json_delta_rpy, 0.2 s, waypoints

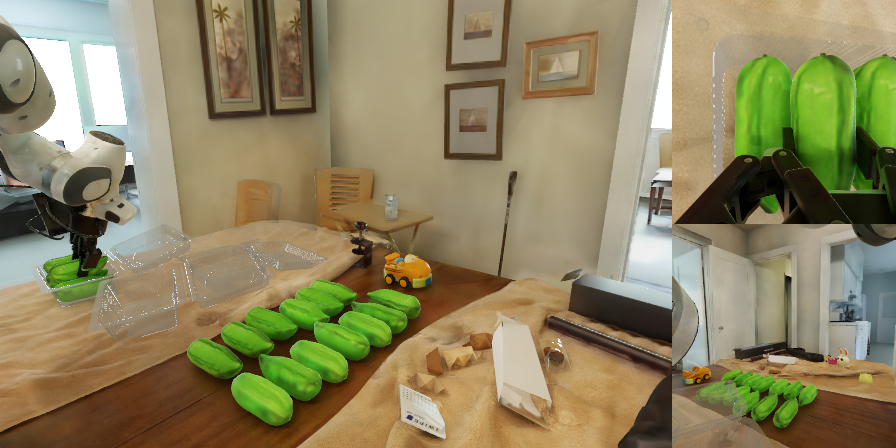R 367 678 77, -22 40 -89, -3 91 41, 46. Camera 201 -448 435, 64 72 -27, 75 -66 -2

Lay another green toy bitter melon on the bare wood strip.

{"arm": {"position": {"x": -1.3, "y": -12.7, "z": 21.2}, "rotation": {"roll": -0.5, "pitch": 0.4, "yaw": -0.4}, "grip": 0.08}}
